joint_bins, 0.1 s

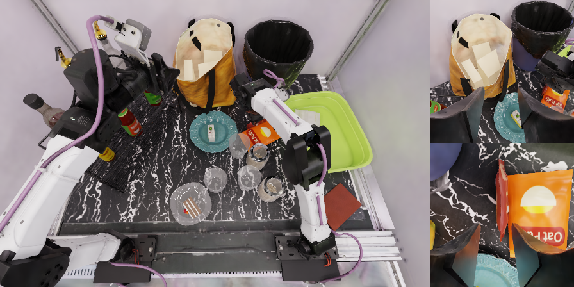R joints 23 134 120 -66 37 89, 485 -176 89, 37 -50 -78, -90 -40 -17, 39. L joints -21 84 88 -10 10 0, 426 110 406, 85 -52 -11, -52 -85 1, 45. Camera 28 -13 780, 43 1 -90, -1 -100 -2

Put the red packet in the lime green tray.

128 128 127 129 128 128 118 128 129 128 129 129 128 133
